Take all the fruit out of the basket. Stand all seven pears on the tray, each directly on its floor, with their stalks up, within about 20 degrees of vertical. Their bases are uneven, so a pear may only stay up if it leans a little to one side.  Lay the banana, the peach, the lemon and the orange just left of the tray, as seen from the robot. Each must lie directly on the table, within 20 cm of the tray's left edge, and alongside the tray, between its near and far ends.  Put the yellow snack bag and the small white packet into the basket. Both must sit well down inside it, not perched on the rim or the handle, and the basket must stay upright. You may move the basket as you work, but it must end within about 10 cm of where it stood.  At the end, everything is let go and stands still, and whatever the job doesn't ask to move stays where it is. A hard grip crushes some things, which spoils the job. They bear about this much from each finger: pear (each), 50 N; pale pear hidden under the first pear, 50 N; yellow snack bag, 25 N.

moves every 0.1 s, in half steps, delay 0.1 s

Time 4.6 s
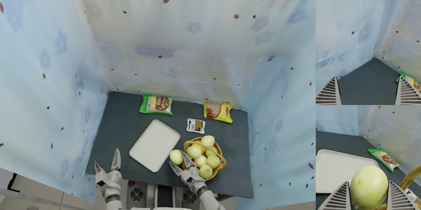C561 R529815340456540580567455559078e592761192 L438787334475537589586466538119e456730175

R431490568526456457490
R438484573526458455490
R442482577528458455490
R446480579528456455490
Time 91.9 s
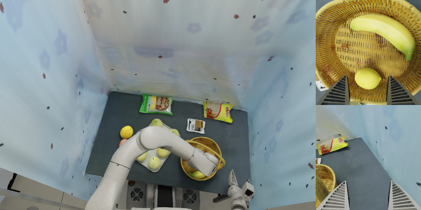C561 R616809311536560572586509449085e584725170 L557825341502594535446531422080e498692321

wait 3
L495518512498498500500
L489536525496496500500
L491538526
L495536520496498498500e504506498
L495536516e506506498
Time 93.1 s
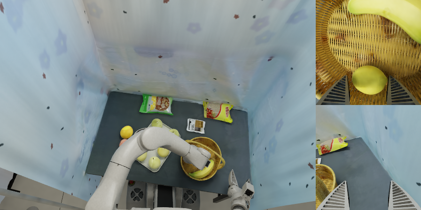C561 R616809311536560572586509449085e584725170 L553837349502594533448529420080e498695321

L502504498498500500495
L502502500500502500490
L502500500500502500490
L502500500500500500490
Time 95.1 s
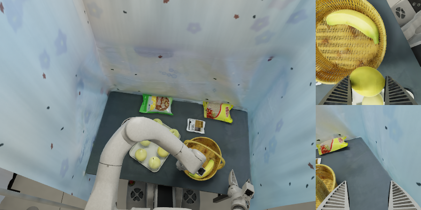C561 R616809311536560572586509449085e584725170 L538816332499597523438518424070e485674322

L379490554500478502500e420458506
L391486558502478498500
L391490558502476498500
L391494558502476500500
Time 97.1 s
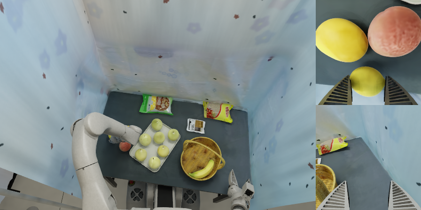C561 R616809311536560572586509449085e584725170 L434834379458585532468520407070e449683331

L498498504
L498498504
L498498504
L498498504
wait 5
L500508498
L500518496
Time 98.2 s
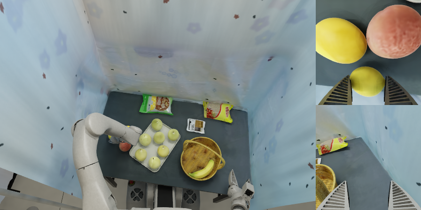C561 R616809311536560572586509449085e584725170 L433835380458585533468520407070e449685332

L500520494
L500518494
L502514496
L502512496
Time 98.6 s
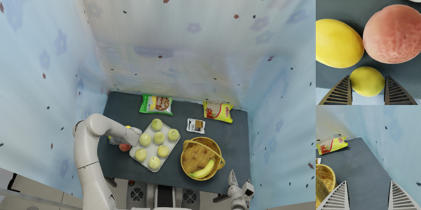C561 R616809311536560572586509449085e584725170 L433838379458584533468520407070e449688333

L502506498500500500514
L502504498500500500514e510498501
L502502498500500500509
L502502498
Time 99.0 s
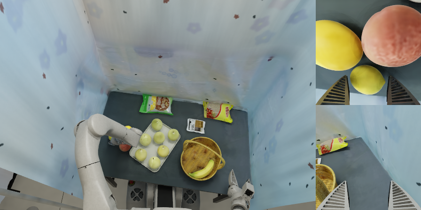C561 R616809311536560572586509449085e584725170 L433839379457584533468520408082e450689333

hold
L502502496
hold
hold
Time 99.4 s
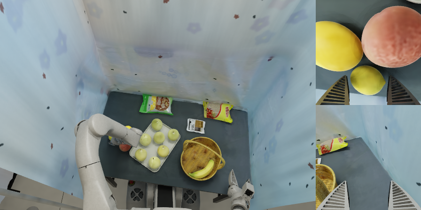C561 R616809311536560572586509449085e584725170 L433839379458584533468520408082e450689333

hold
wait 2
L498480496
L496458494498502500500
L506436494496510502500
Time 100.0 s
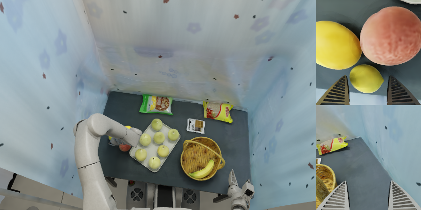C561 R616809311536560572586509449085e584725170 L433837378458585533468520407082e450686332

L522422495496518502500
L564422495494534504500
L596428495490548507500
L618448492488556509500
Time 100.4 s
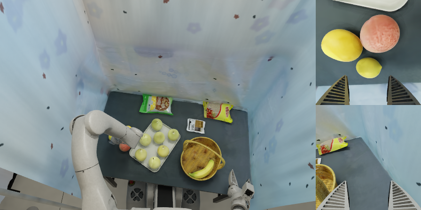C561 R616809311536560572586509449085e584725170 L441823375462585535452514414082e454672327

L624464492489558511500
L627476481487558511500e567466473
L625480475488558509500e559470471
L620486468488556509500
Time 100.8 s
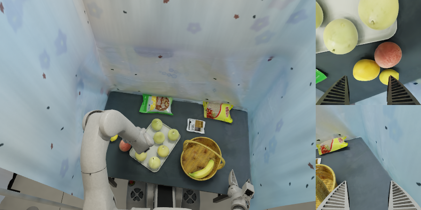C561 R616809311536560572586509449085e584725170 L466817372472587541421503439082e469662321

L622486464488556509500
L620488460488554509496
L618490456490554509500
L618494456490552507500e535490474
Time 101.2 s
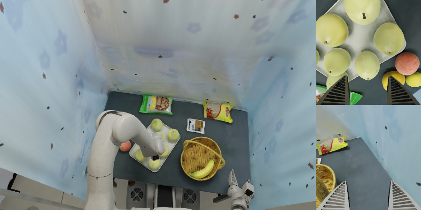C561 R616809311536560572586509449085e584725170 L491815364484589542403495475079e480657314

L616494454490552507500e523494483
L614498450490552505500
L613500446490552505500
L613500446490552503495
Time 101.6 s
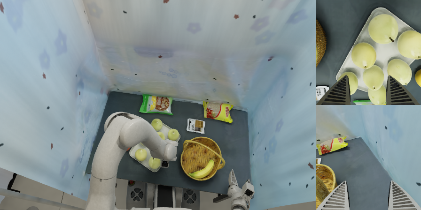C561 R616809311536560572586509449085e584725170 L516814354497592539401491513078e486656310

L613500448490552501495e503512510
L615502446490552497500e491520522
L611508440488550495500
L611512434486552493496
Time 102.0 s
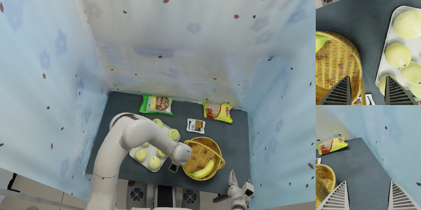C561 R616809311536560572586509449085e584725170 L539814343511594531413494549072e488658311

L613514434486552491500e503538528
L607522436487550491500e502554538
L603532437485546489500
L578542450488534493500
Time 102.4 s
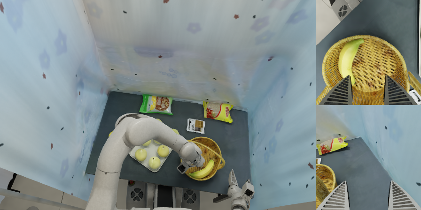C561 R616809311536560572586509449085e584725170 L562816331526595515437505578068e490665315

L552546465494522496500e515566527
L525530481498510498500e501546524
L509514487
L504502500
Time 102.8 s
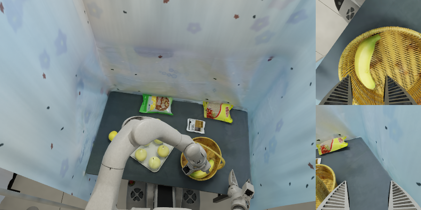C561 R616809311536560572586509449085e584725170 L571823325531595507448510585068e493674318

hold
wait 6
L506526500
L512552499498502502500
L512558495e505566524
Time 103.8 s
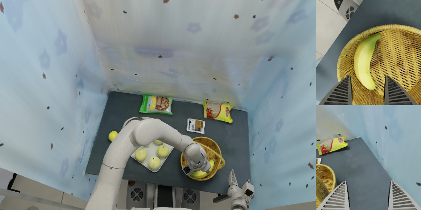C561 R616809311536560572586509449085e584725170 L572826326531595508448510585068e493677319

L509552489e493568528
L501544490
L502532492
L496518500
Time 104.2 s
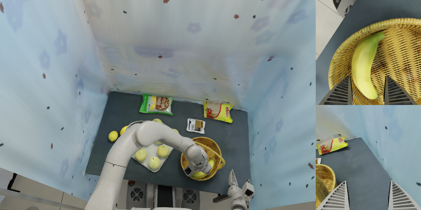C561 R616809311536560572586509449085e584725170 L574835326530595507449510585068e494688323

L494508504e475524519
L485504521e463524526
L474506531
L481504521
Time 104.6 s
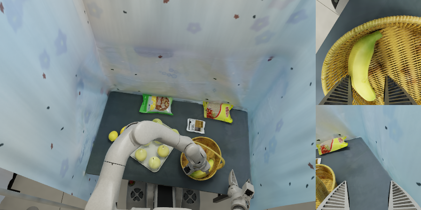C561 R616809311536560572586509449085e584725170 L573836328531595507449510586068e491692325

L490504505
L503504484e494516506
L510504467e496522506
L508512468
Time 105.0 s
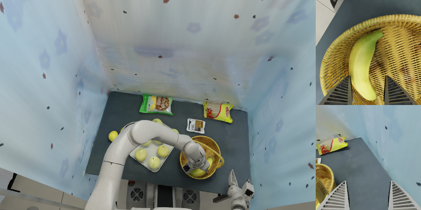C561 R616809311536560572586509449085e584725170 L573836329530595507449510585068e489693326

L505518482
L506518492
L504516494e494526506
L502510496500500500495e490520507
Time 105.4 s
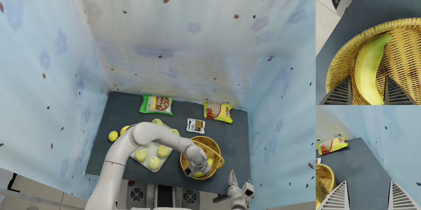C561 R616809311536560572586509449085e584725170 L575839326530595507449510585068e490696327

L496506492498500500495
L496502498500502500490
L498502498500502500490
L498502496500500500490
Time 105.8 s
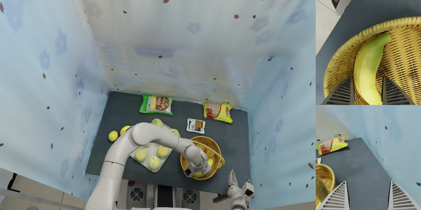C561 R616809311536560572586509449085e584725170 L575839326530595507449510586055e489699327

L498502496500500500490
L498502500500500500490
L500500502500500500490
L500500500500500500490
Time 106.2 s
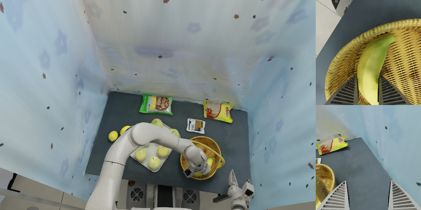C561 R616809311536560572586509449085e584725170 L575840325530595507450510586040e489699327

L500500500500500500490
L500500500500500500495
L500500500500500500495
L500500500500500500495
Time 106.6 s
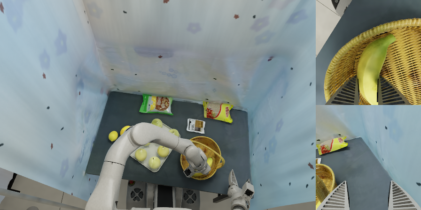C561 R616809311536560572586509449085e584725170 L575840325530595507450510586038e489699327

L500500500500500500505
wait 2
L498488500
L494478500498498500500
L494458504500494502500
L490446507500492502500
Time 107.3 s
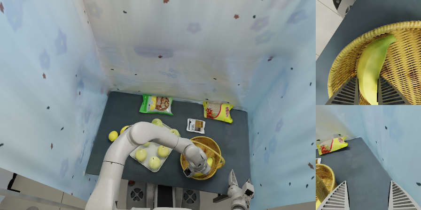C561 R616809311536560572586509449085e584725170 L574837325530595506448511585038e487696328

L482420503500482504500e464464510
L474402503500470508500e458456508
L468392498501458510500
L464384494503452510500
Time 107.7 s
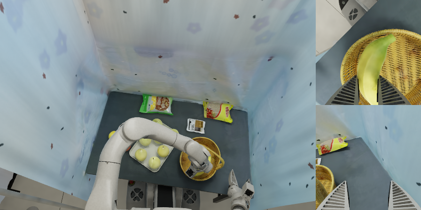C561 R616809311536560572586509449085e584725170 L570820324524597510434509575038e482688329

L460384492503446512500
L453390490503442512500
L440408505503440512500
L427426518503438512500e486422469
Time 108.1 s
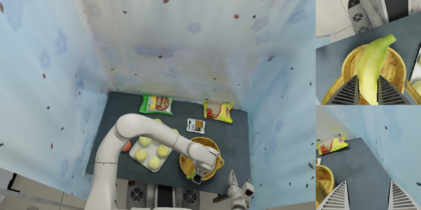C561 R616809311536560572586509449085e584725170 L561798321510598517410502543038e478676326

L410450539505438510500e474424469
L401464559508442508500
L395486566506446506500
L395502568504450504500
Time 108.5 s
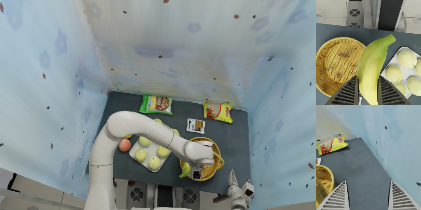C561 R616809311536560572586509449085e584725170 L542790328495598520400495502038e472665322

L397516569504454502500e457472490
L401522569504458502500e463472488
L408518577508464502500
L408526573506466502500
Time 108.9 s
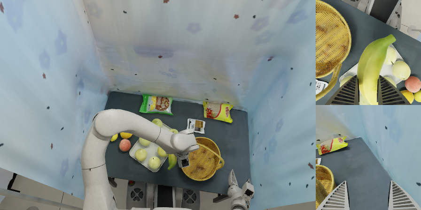C561 R616809311536560572586509449085e584725170 L520794341486597519405492470038e463662322

L410532573506466500500
L414534573506464500500e468508506
L414536575506464500500e472510505
L416530578508466498500
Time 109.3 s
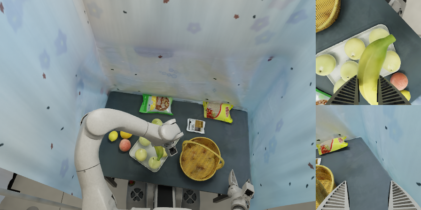C561 R616809311536560572586509449085e584725170 L501802356480596519415493447038e456665324

L416532578508464498500
L414536579508464498500
L418540582510464497500
L420540584510464497500
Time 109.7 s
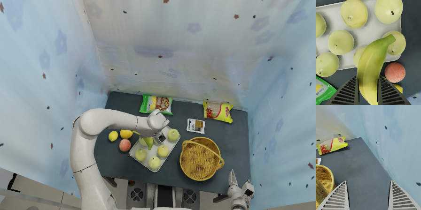C561 R616809311536560572586509449085e584725170 L483809372476595519431497428038e449670327

L424540588514464497500
L427540592516462495500
L433546594518462495500
L439552595518460495500
